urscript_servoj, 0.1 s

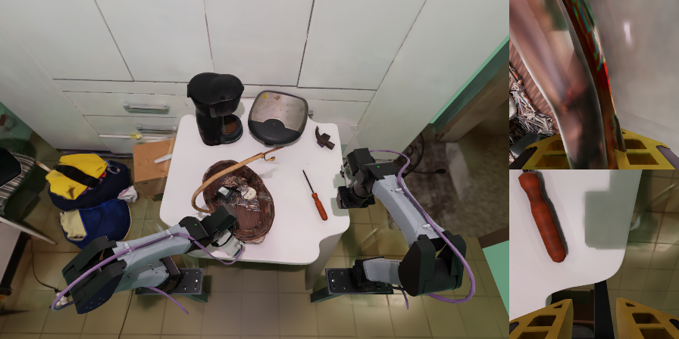R joints 9 77 58 -67 0 4, 226 -276 123, 7 1 -100, 7 -100 0, 25. L joints -53 67 27 -25 -11 82, 172 137 45, 40 -21 -89, -64 63 -44, 14. Camera -119 43 972, 49 -1 -87, 0 -100 1
servoj([0.1501, 1.3479, 1.0147, -1.1687, 0.0025, 0.0778]) # right
rq_move(186) # right
servoj([-0.9255, 1.1709, 0.4691, -0.4383, -0.1983, 1.4379]) # left
rq_move(218) # left

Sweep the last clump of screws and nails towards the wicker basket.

rq_move(190) # right
servoj([-0.9197, 1.1832, 0.4560, -0.3675, -0.0830, 1.4563]) # left
rq_move(255) # left
